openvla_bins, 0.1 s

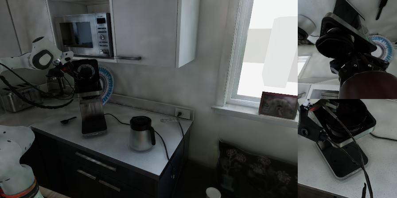R -459 -126 1192, 40 57 72, -77 -21 60, 5. Camera 696, -2 -93 -37

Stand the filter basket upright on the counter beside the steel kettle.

128 128 128 129 128 128 1
